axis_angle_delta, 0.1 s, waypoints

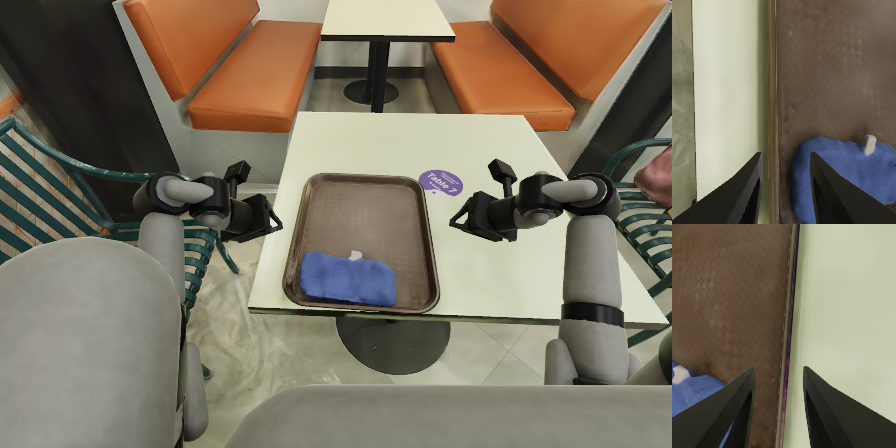R 529 -186 105, 50 42 -76, 2 -88 -48, 30. L 524 194 103, 47 -45 -76, -8 -88 47, 30. Base. Camera 63 61 589, 69 1 -72, 0 -100 0

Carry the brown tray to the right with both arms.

right position: 0.1 0.0 0.1; rotation: 0.19 -0.96 -0.23 0.4; gripper: 3.0
left rotation: 0.98 -0.05 -0.19 0.3; gripper: 2.9
base: 1.0 -0.2 0.0
